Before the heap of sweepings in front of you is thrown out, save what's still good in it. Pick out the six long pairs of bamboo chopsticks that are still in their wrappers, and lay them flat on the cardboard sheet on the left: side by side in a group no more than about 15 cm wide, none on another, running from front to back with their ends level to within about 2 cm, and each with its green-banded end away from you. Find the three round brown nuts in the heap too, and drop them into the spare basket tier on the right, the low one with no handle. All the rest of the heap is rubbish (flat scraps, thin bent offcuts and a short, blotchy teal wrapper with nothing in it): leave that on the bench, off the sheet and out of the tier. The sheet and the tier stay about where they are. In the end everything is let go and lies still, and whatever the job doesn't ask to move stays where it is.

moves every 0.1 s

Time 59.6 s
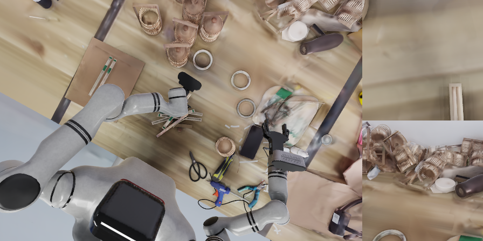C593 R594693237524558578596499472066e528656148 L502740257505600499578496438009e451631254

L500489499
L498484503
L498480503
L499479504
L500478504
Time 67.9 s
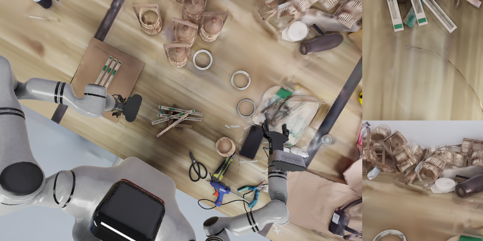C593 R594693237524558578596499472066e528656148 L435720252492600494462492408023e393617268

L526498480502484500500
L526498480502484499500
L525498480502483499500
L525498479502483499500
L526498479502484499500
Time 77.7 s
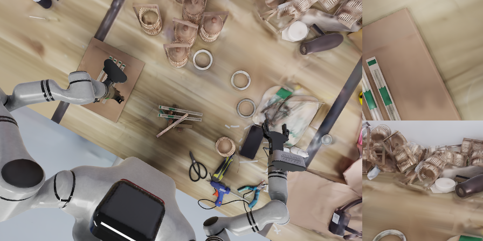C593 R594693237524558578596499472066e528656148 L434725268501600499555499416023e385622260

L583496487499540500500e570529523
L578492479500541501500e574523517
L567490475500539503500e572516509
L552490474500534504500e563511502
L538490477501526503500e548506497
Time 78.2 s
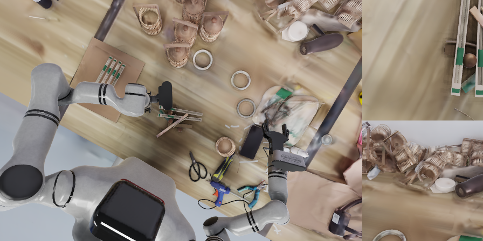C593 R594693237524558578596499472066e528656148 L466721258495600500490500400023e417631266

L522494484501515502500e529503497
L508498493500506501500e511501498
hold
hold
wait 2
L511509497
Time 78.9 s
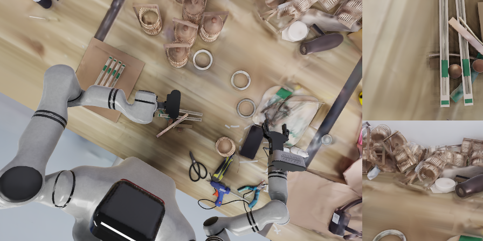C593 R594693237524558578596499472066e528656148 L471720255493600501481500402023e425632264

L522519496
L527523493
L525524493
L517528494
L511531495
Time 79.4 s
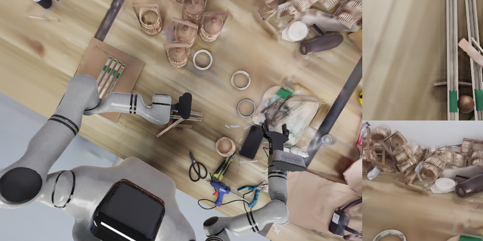C593 R594693237524558578596499472066e528656148 L480734254493600501481500402023e434636259

L505524496
L502515497
L500508499e503498501
L499505499e502496504
L501501502500500499477
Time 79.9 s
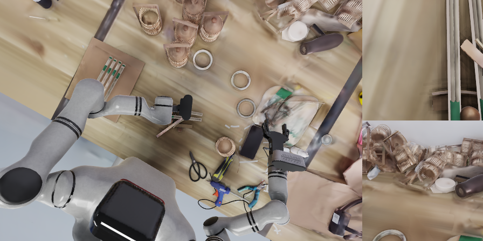C593 R594693237524558578596499472066e528656148 L481740252494600501481499402017e437637257

L500500502500500500477
L500500501500500500489
L500500501500500500492
L500500500500500500492
L500500500500500500492
L500493502
L500487504
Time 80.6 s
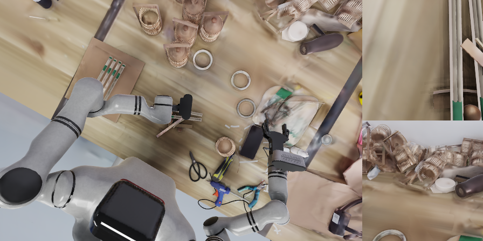C593 R594693237524558578596499472066e528656148 L481738253494600500480499402009e436636258

L500479507
L499474507
L499472508
L498471508
L499483506
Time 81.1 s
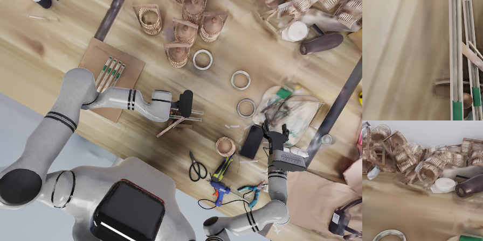C593 R594693237524558578596499472066e528656148 L481725255494600500481499402009e435632263

L499495504
hold
hold
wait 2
L500500500499523500492
L500500500497547500492
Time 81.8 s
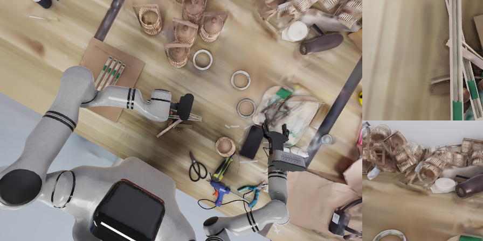C593 R594693237524558578596499472066e528656148 L480725256494600501456498410009e434630265

L492499508498537500492
L482499518500520499492
L476500522501516499492
L476501521500516500492
L476500520500517500492
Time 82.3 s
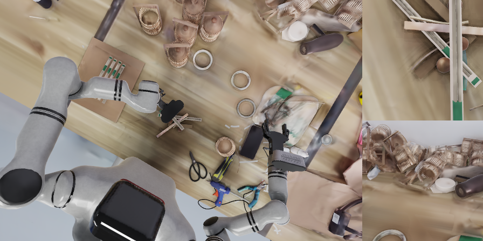C593 R594693237524558578596499472066e528656148 L472725264495600502421498439009e425625269

L476500520500516499492
L476500520500516499492
L476500521500516500492
L476500520500516500492
L476500520499516499492
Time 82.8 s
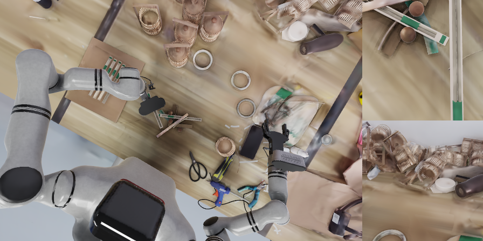C593 R594693237524558578596499472066e528656148 L460725274498600503405499469009e414620272

L475500520499517499492
L475501521500516500492
L475501521500515500492
L476500520500516500492
L474500520500516500492
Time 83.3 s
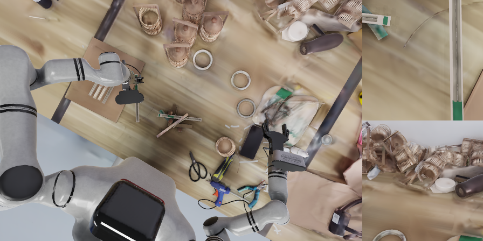C593 R594693237524558578596499472066e528656148 L448725284499600502400499503009e404615273

L475500520499516500492
L475503520499515500492
L476504519500515500492
L478509517500516500492
L479514517499516500492
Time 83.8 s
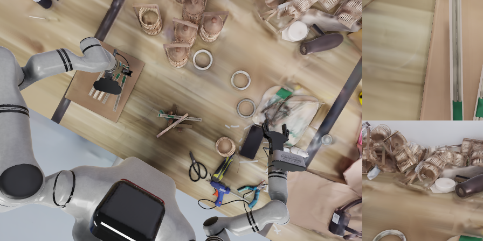C593 R594693237524558578596499472066e528656148 L436727294500600501407499536009e399614272

L485521510499516500492
L493527504499516500492
L499526499498509500492
L501523497
L503515496
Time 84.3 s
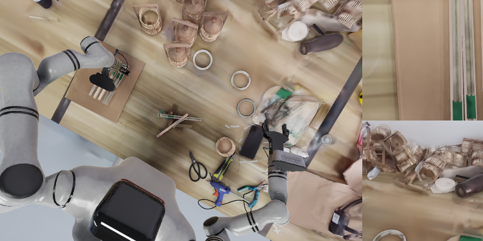C593 R594693237524558578596499472066e528656148 L433738297499600500414499552009e403621270

L503508497
L501503499500500499515
L501502499500500499515
L500501499500500500512
hold
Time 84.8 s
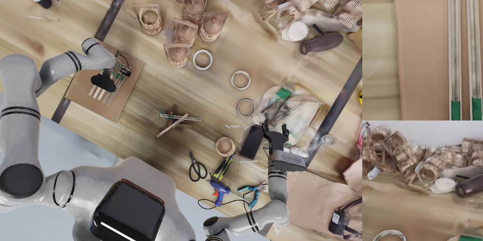C593 R594693237524558578596499472066e528656148 L433740296500600500414500552023e403622270

hold
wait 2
L500488500
L500475499
L500459502
L502449502
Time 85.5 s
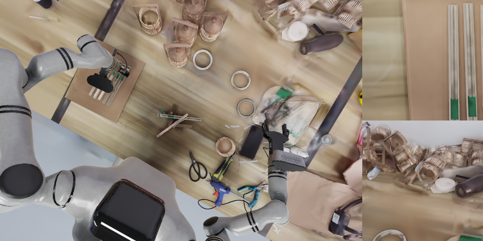C593 R594693237524558578596499472066e528656148 L434728294500600499414501552023e399615272

L501468504
L498490505
L498499501
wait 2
L499500500500476500500
L499500500500452500500
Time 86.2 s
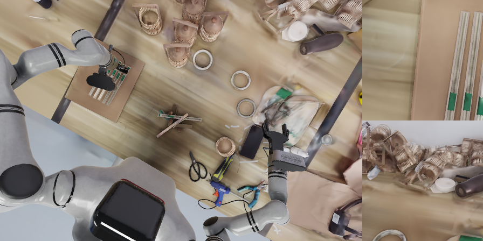C593 R594693237524558578596499472066e528656148 L435722295500600500404500527023e397610273

L506500491500463500500
L512500481500479501500
L516500476500483501500
L517499478500483501500
L517499478500484500500
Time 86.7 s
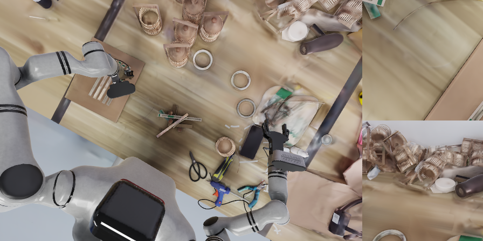C593 R594693237524558578596499472066e528656148 L441722286499600500402499480023e399612273

L517499478500484500500
L516499477500483501500
L517499477500483501500
L517499477501484500500
L517499478501483500500
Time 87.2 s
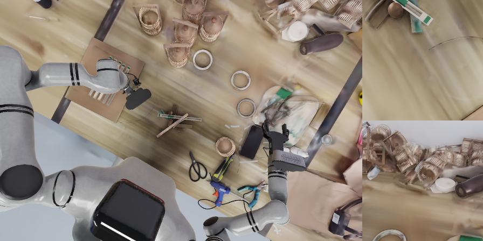C593 R594693237524558578596499472066e528656148 L448721275497600501415498448023e403615273

L517500477500483500500
L518499477500483500500
L518499477500484500500
L518499477501484500500
L518499476501483500500
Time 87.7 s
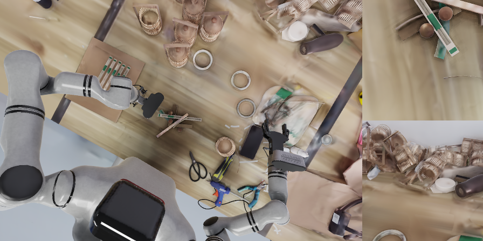C593 R594693237524558578596499472066e528656148 L456721263496600501438498421023e409621271

L519499476500483500500
L518499477500483500500
L518498476501483500500
L516499478501485500500
L515499481500488500500
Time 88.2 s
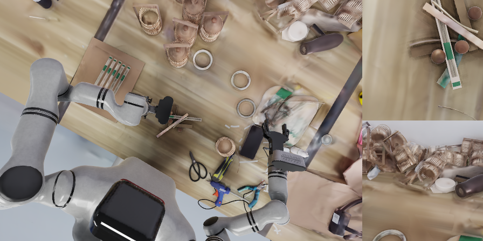C593 R594693237524558578596499472066e528656148 L464720252495600501467499405023e418628268

L512499485500490500500
L507499491500495500500
L505500493500496500500
L506500493501494500500
L507499492500495500500
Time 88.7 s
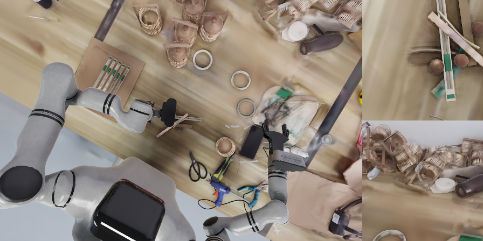C593 R594693237524558578596499472066e528656148 L467720248494600501479499402023e422631266

L506499493500496500500
L505500494500495500500
L505500494500496500500
L505500494501496500500
L504500496
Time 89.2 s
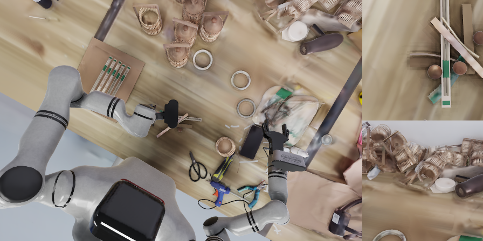C593 R594693237524558578596499472066e528656148 L469720245494600501487500401023e425633264

L502500498
hold
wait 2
L511508498
L521517497
L525522495
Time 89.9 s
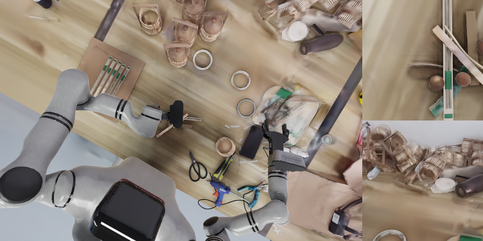C593 R594693237524558578596499472066e528656148 L474725245493600501488500401023e429634262

L523524495
L516528495
L511530495
L505523496
L501516497
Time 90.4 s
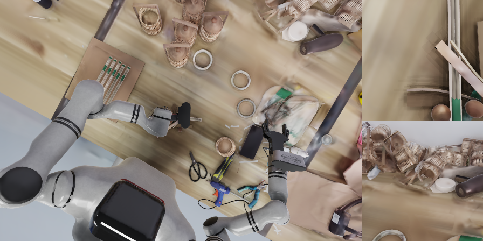C593 R594693237524558578596499472066e528656148 L480738244494600501487501401023e436638256

L499509498e502498502
L499505499e503495504
L502501502500499500477
L500500502500499500477
L500500500500500500489
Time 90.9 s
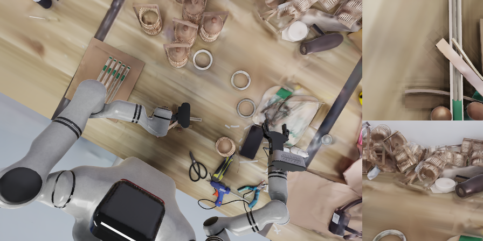C593 R594693237524558578596499472066e528656148 L480740243494600501487500401009e437638257

L500500500500500500492
L500500500499500500492
L500500500499500500492
L500495501
L500491501
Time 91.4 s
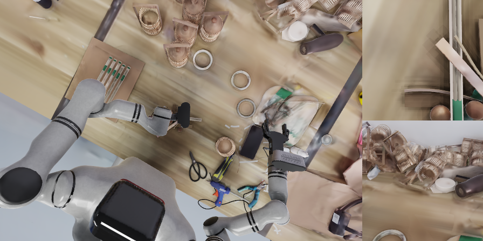C593 R594693237524558578596499472066e528656148 L480739243494600500488499401009e436637257

L501487502
L501485505
L501484510
L501484514
L502484517
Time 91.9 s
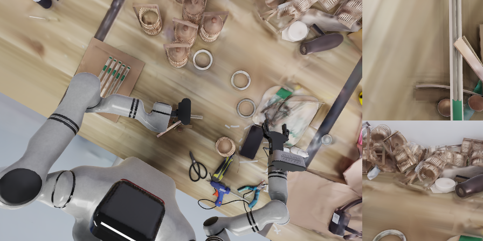C593 R594693237524558578596499472066e528656148 L480731247494600500488499401009e436633261

L502484518e500485512
L502485515e500486511
L502486513
L501492506
L500497502
